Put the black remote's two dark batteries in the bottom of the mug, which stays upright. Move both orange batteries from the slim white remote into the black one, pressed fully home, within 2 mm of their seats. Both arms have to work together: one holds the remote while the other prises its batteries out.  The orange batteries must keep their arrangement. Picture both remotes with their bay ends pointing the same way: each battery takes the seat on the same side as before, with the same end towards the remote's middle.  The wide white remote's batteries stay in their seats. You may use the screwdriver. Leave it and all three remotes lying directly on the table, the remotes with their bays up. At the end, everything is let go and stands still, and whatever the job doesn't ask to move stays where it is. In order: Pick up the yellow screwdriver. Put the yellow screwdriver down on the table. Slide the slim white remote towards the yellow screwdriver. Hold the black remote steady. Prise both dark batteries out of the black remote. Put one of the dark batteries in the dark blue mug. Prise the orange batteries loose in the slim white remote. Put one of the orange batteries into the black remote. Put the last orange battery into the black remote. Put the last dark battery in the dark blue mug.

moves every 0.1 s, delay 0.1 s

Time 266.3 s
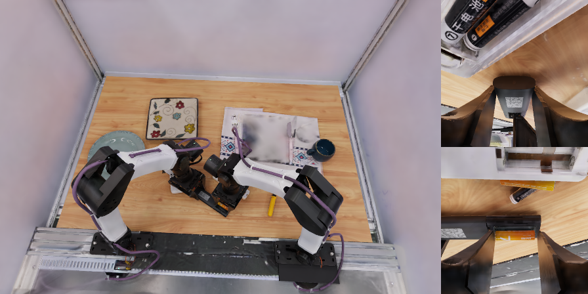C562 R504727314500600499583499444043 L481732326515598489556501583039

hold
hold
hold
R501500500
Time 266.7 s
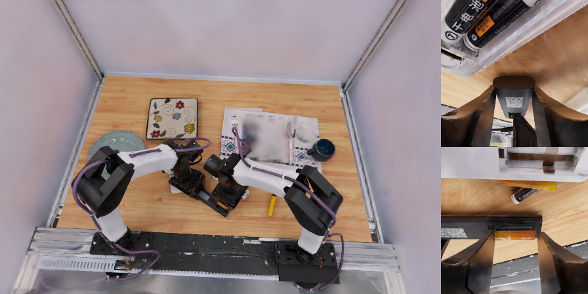C562 R504727314500600499583500444043 L481732326515598489556501583039

R501501501
R501502501
R501503501
R501504501
R501504501
R501504501
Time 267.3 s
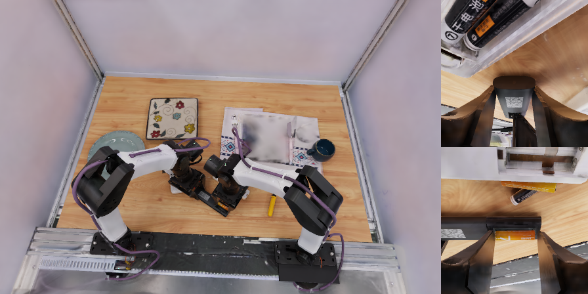C562 R505727314500600499583500445043 L481732326515598489556501583039

R501505501
R501504501
R501503501
R501502501
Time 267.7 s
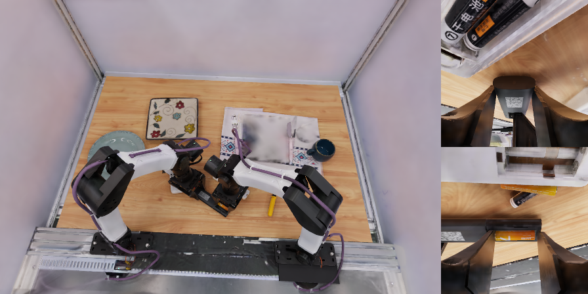C562 R505728314500600499583500445043 L481732326515598489556501583039

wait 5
R501501501
R502501503
R501500503
R501499503
R501499503
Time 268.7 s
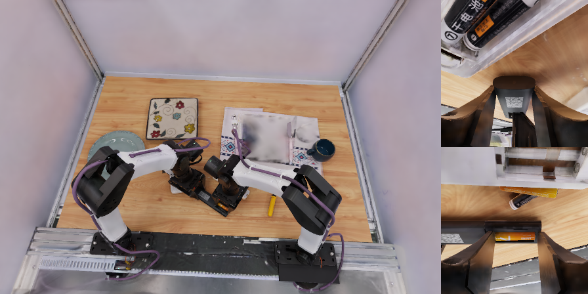C562 R505729314500600499584499445043 L481732326515598489556501583039

R501499503
R501499503
R501499503
R501499503500501500514
R500499502500500500513
R500499502501500500511
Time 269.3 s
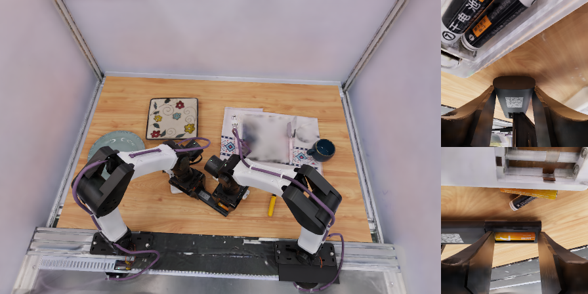C562 R505729314501600498584498445049 L481732326516598489556500583039

R496499504
R496499504
R496499504
R496495504
R496490503
R496486502
R496481501
R496482501
R495483500
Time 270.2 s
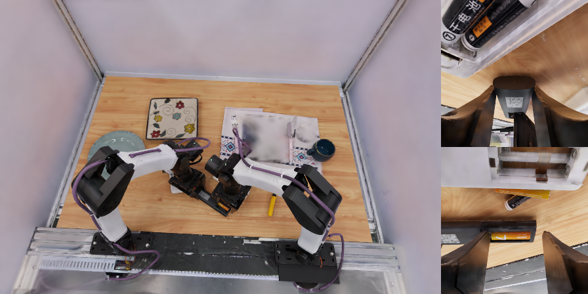C562 R506728314502600498584497446055 L481732326516598489556500583039

R496485498
R498487497
R498487496
R498487496
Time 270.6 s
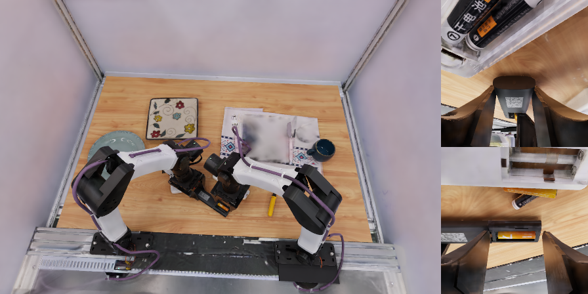C562 R505727316501600500584499445055 L481732326515598488556501583039

R499488495
R501492495
R502497494
R501500495
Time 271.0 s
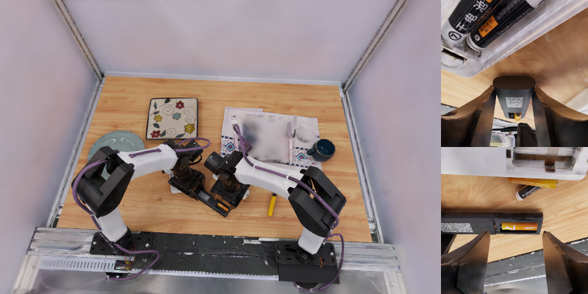C562 R505724316499600501583501445055 L481732326515598488556501583039

R500501496
R499501497
R498501498
R498501499
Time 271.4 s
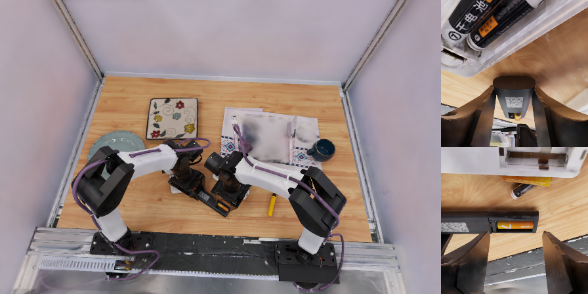C562 R505724315500600500583500445055 L481732326515598488556501583039

R498501499
R499501500
hold
hold
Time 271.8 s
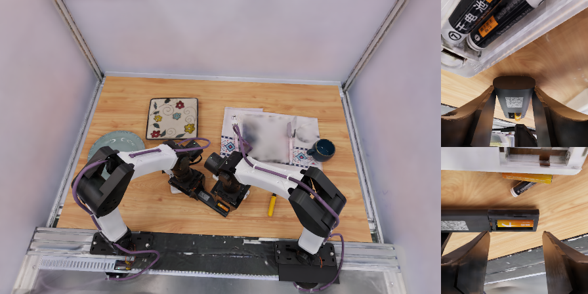C562 R505724315500600500583500445055 L481732326515598488556501583039

hold
hold
hold
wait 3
R500502501500501500465
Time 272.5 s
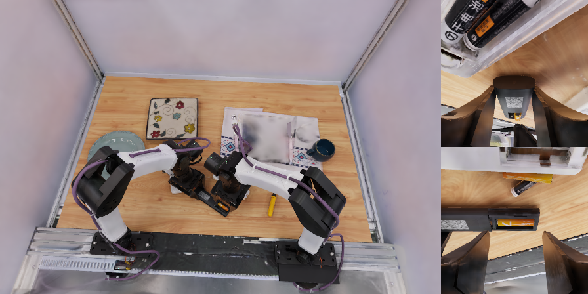C562 R505724315500600500583500445055 L481732326515598489556501583039

R500502501500501500465
R500502501500501500475
hold
hold
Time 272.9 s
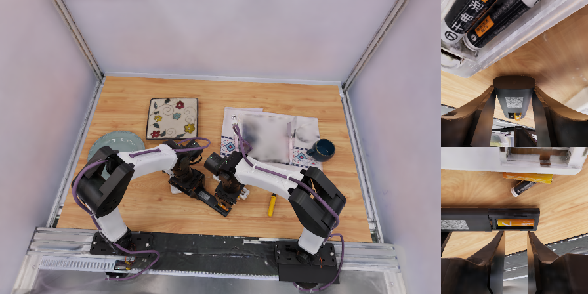C562 R505724315500600500583500445020 L481732326515598489556501583039

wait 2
R502505499
R503508497
R503511497
R505514496
R505514496
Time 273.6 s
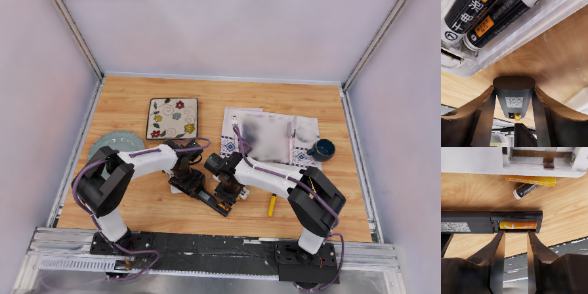C562 R504725315499600500583501444020 L481732326515598489556501583039

R504514497
R504514497
R504514497
R505515497
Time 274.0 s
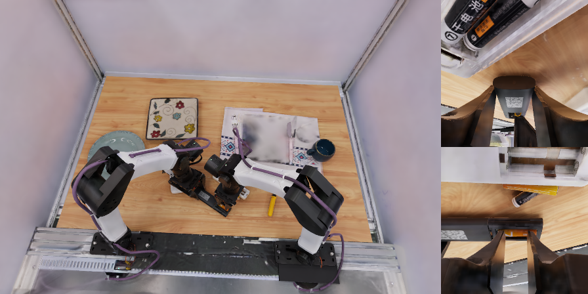C562 R504728315499600500583501444020 L481732326515598489556501583039

R504514497
R504513497
R505510497
R506510497
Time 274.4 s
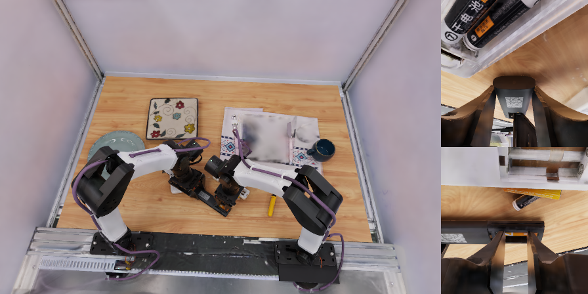C562 R504729315498600500583501444020 L481732326515598489556501583039

R506510497
R506510498
R506510498
R506509498
R506509497
R506509497
R506509497
R506509497
R506509498
R506509497
R506496497
R506483498
R512476504501499495537
R515469512503499493537
R518471518507498489526
R522477519510497485500
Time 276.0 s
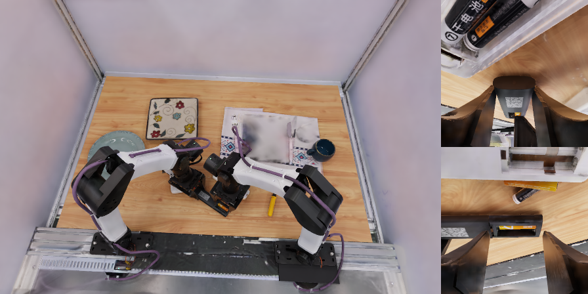C562 R504726316501600500583499444056 L481732326515598489556501583039

R521485513509497487500
R522491511508497485500
R520495511508497485500
R518495512508497485500
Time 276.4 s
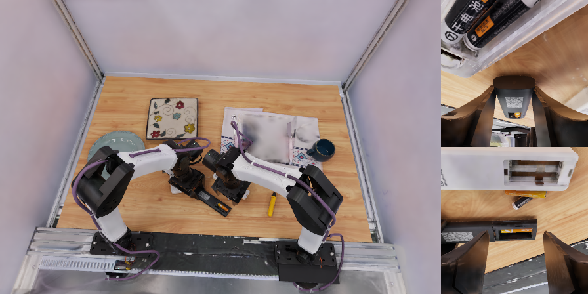C562 R508722320511599507583495444057 L481732326515598489556501583039

R514495509507497488500
R513496507507497489500
R512497507507497489500
R511498508508497488500
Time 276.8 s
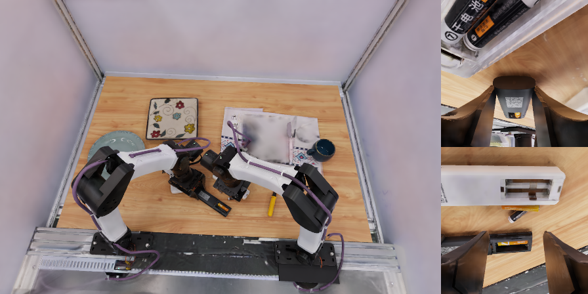C562 R511723322519597512583490445057 L481732326515598489556501583039

R510499508508497487500
R509497506507498490500
R508494505505499493500
R507492503504499495500
